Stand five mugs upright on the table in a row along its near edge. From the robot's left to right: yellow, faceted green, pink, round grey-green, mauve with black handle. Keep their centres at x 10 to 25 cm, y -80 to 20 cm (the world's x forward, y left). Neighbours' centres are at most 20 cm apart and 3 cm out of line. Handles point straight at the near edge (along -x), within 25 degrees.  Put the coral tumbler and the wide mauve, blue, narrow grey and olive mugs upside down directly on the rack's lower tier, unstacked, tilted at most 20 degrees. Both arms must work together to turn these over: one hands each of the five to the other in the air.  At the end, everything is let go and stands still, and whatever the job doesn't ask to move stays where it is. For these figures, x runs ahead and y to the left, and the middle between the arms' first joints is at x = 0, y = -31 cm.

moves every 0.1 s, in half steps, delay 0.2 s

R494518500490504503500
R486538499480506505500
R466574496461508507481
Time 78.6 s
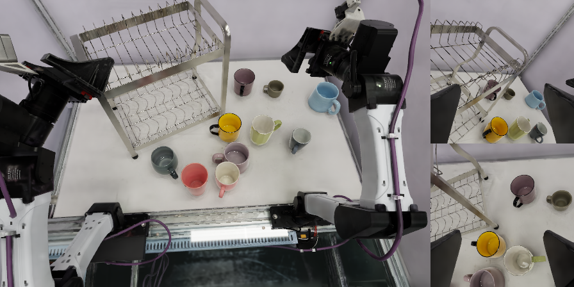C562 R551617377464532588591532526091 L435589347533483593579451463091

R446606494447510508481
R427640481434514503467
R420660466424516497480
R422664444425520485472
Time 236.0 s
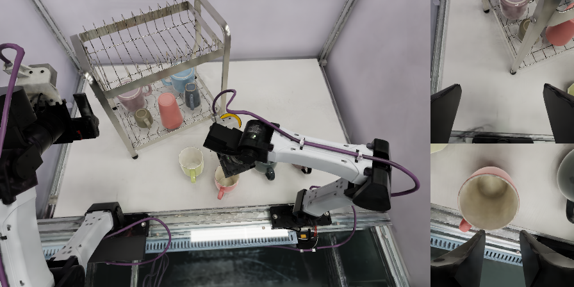C562 R510678322488593535592497538039 L412625334490555583599502511090

R513562521500496506500
R501562512499496508500
R494562506499498510500
R490558501499496510500
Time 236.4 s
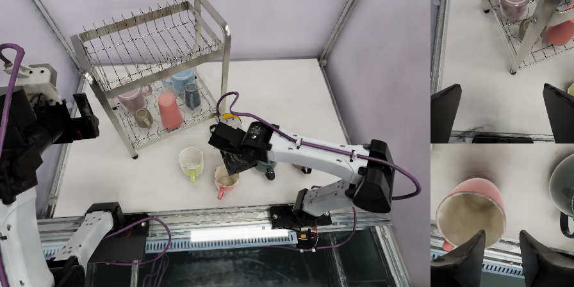C562 R514686326491593536593495537039 L412625334490555583599502511090

R492554499499498510500
R494542498497496508500
R496532496498498506500
R498520496496498504500
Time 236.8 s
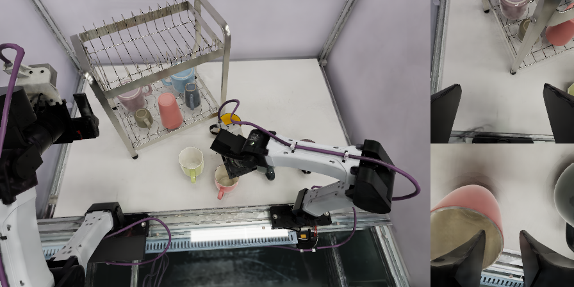C562 R515694326490592537593495537039 L412625334490555583599502511090

R500516494
R503516492496498502462
R503516492494498502462
R503516492494498502476
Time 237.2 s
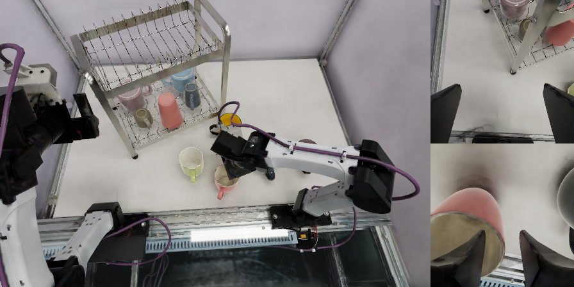C562 R514695327489592537593496537032 L412625334490555583599502511090

R503516492
R503516492494498502495
R503516492494498502495
R505514492
R507514490494498498495
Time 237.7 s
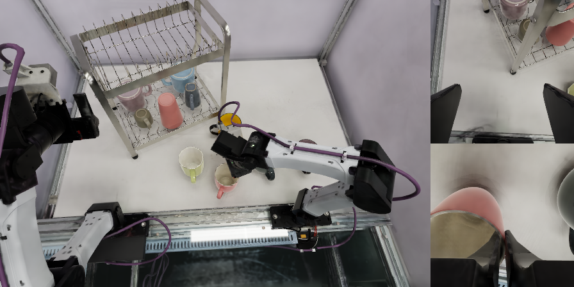C562 R514695327488592537593497537006 L412625334490555583599502511090

R509504489494498496495
R511494487492498493495
R513472487492498493495
R513452487492498493495
R509436489494498496495
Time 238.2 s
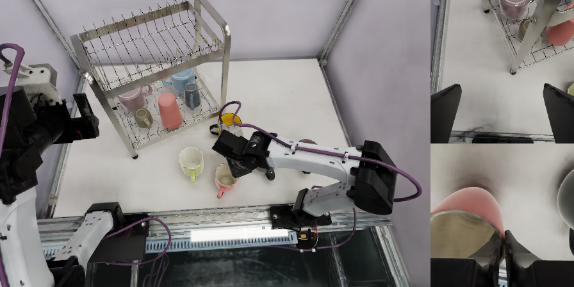C562 R515695327488592537593497537006 L412625334490555583599502511090

R496424500
R486434505503500508495
R483446507503500508495
R488462505503500508495
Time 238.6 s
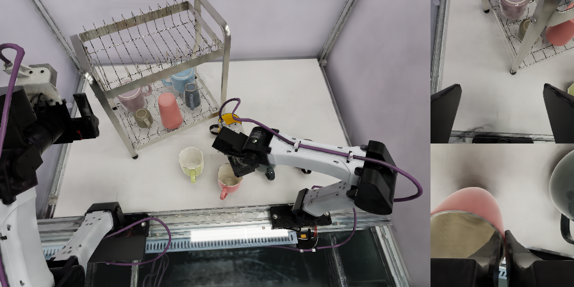C562 R517690325491594533592495538006 L412625334490555583599502511090

R490466503504500506495
R486468505503500508495
R486468505503500508495
R485468507503500508495
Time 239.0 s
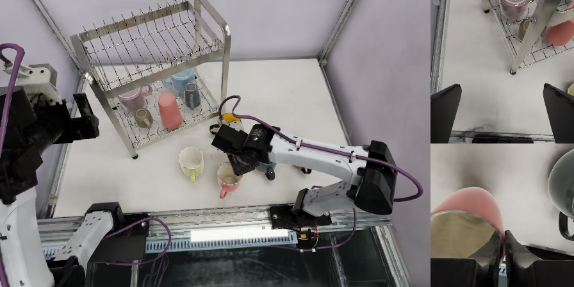C562 R516688325492594533592495538006 L412625334490555583599502511090

R485468507503500508495
R486472505503500508495
R492482503504500506495
R500492500
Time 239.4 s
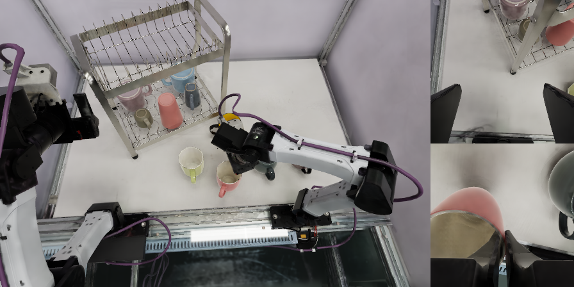C562 R515686326490593534592496538006 L412625334490555583599502511090

R502494498
R500496500
hold
hold
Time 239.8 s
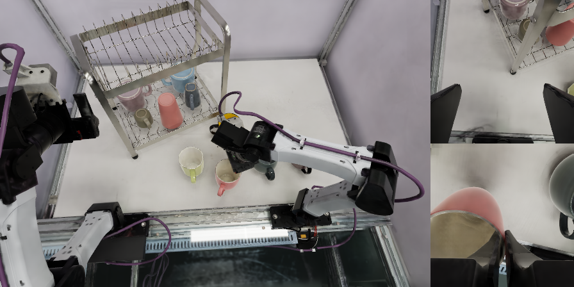C562 R515685326488593535592497538006 L412625334490555583599502511090

hold
R493502510498488500495
R487502519498476502495
R482502551498454502495
R476504581500440502495
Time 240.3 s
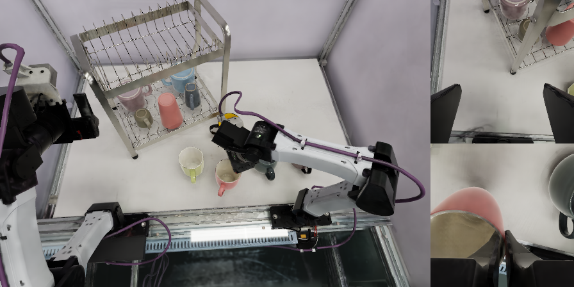C562 R515684326488593534592497540006 L412625334490555583599502511090

R479510607504434504495
R480518617508432505495
R486526593508444505495
R485530573510456505495
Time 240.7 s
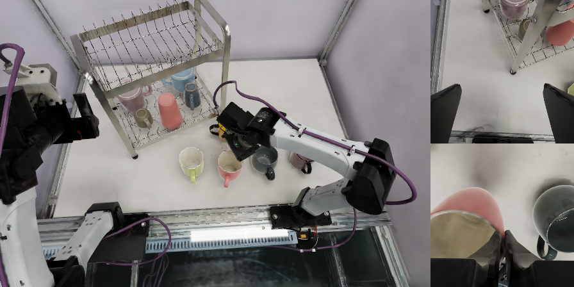C562 R516685337482594530582498557006 L412625334490555583599502511090

R483530541506470504495
R485532521504482504495
R490532505498490502495
R498534498494496500495
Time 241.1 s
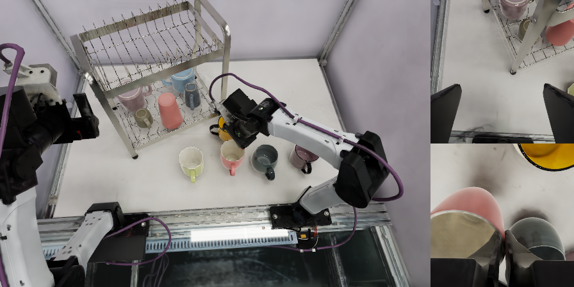C562 R516687348476592530571495570006 L412625334490555583599502511090

R500532494492496497495
R500532496494498498495
R500530496494498498495
R500530498494498500495
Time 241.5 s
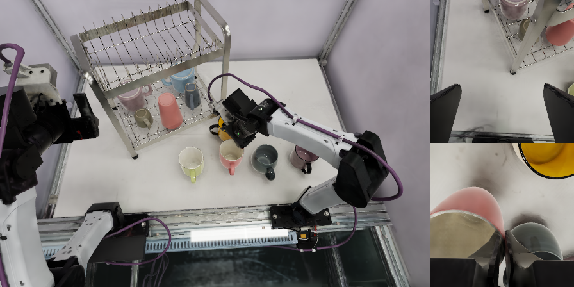C562 R516688348475592531570495572006 L412625334490555583599502511090

R498534500
R496536500496498500495
R496544500
R496550500
R498552498
R498552498
R500544496
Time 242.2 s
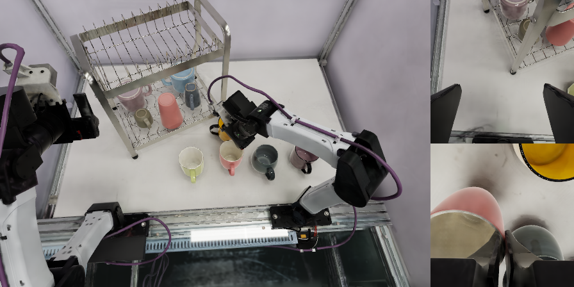C562 R516690348475592531569495572006 L412625334490555583599502511090

R500538496494498498495
R500532494494498498534
R500530494492498497534
R505522492492498497528
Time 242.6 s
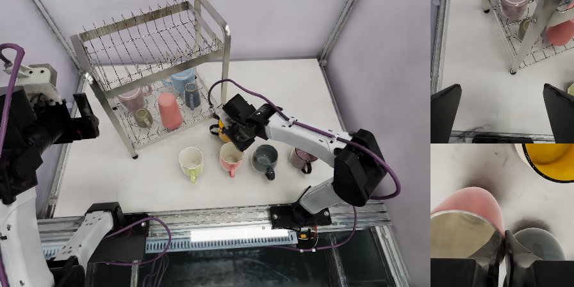C562 R516693348475592530569495572008 L412625334490555583599502511090

R509516487490498495500
R513496487490500493500
R515478487489502491500
R512456495492514493500
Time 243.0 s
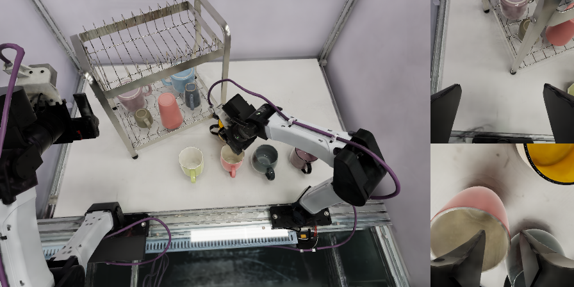C562 R516693348475592530569496572038 L412625334490555583599502511090

R510448501494526496500
R512458507496552498500
R515468515498574500500
R516482527502598498500
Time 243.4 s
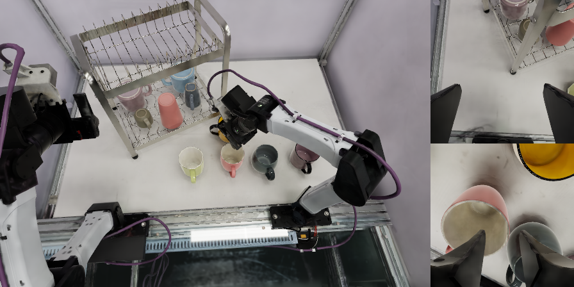C562 R514684349475592531573497568038 L412625334490555583599502511090

R517494539504614498500
R514506553508622497500
R514516561510626495500
R513526567513618493500
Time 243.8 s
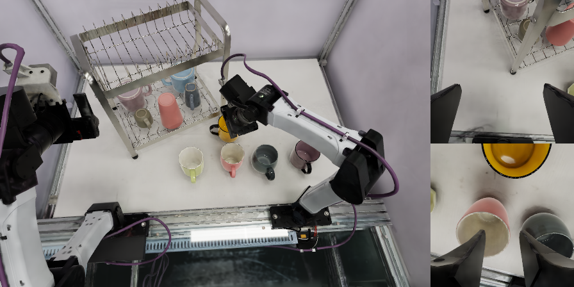C562 R514676355486589543595500532038 L412625334490555583599502511090

R513530571517612491500
R514538559513590489500
R515540549511572487500
R516538529505546486500
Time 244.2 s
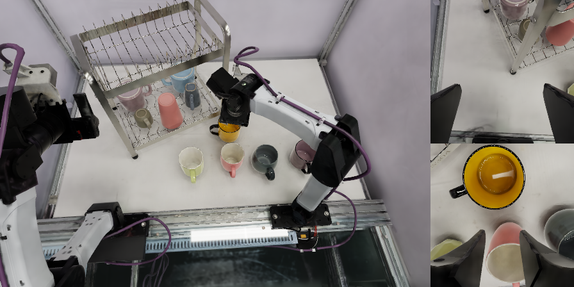C562 R511677366509587549598501480038 L412625334490555583599502511090

R515532515503526488500
R518526505501514488500
R520522501499508488500
R520522501499506486500
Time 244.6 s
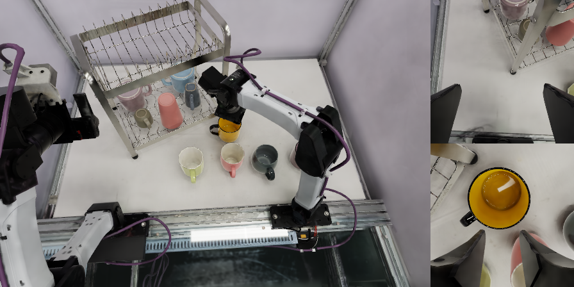C562 R510679371519585549591503459038 L412625334490555583599502511090

R520524501497506486500
R520524499497504486500
R520522501497504486500
R516522499497504486500
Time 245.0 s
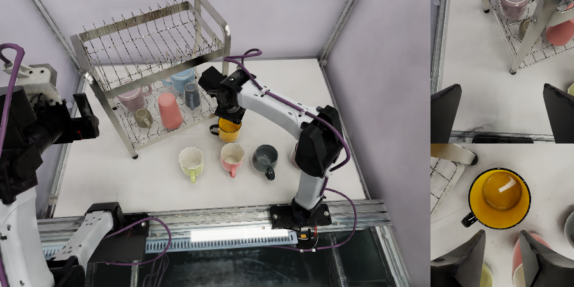C562 R510679371519585549591503458038 L412625334490555583599502511090

R514518497497502488500
R508512499498502494500
R506502498
hold
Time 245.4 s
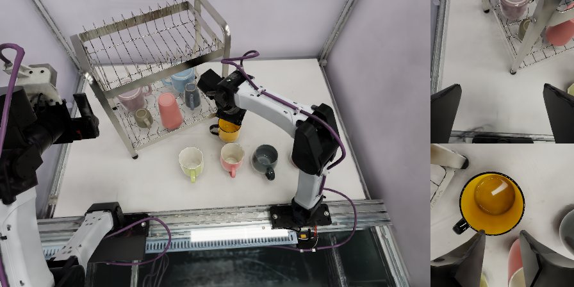C562 R511682372525584548590498457038 L412625334490555583599502511090

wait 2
R504504502500498502500
R505508508502496502500
R517518513502496504500
R527524520504496506500
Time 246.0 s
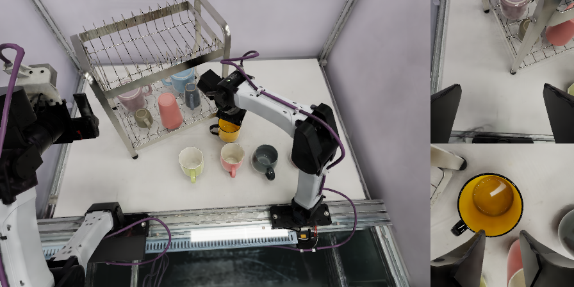C562 R512682372526584547590497457038 L412625334490555583599502511090

R534530524506496506500
R530530524507496509500
R511534521509496511500
R499538518509496513500
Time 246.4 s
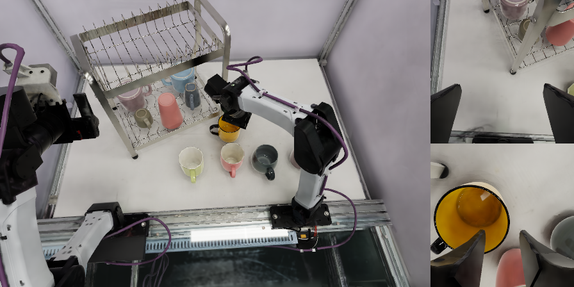C562 R518689372529584546589494456038 L412625334490555583599502511090

R489540515509496511500
R487540513507496511500
R487532513505496510500
R489528509503496508500
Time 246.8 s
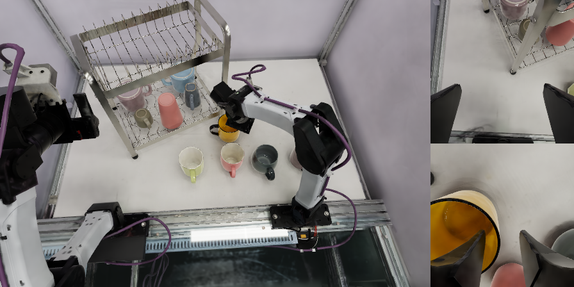C562 R521697373528584546589494455038 L412625334490555583599502511090

R491520507502496506500
R496516504
R496512502
R496510502
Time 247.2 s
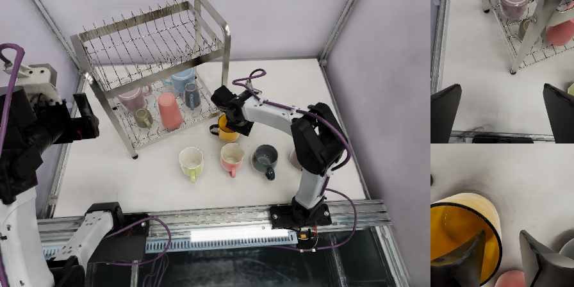C562 R521700373527583548589497455038 L412625334490555583599502511090

R496506504498496502462
R494504504498496504462
R494504504498496504476
R496504502498496502495
